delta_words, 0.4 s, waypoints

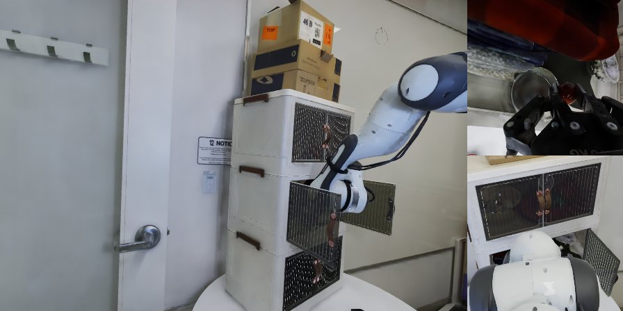R 363 294 968, -11 77 63, 58 -46 67, 33. Camera 628, 0 4 100, 100 -5 0

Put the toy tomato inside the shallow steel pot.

R left 5 down 4 near 4 tipnear 2 cw 2 tipleft 2 close 9
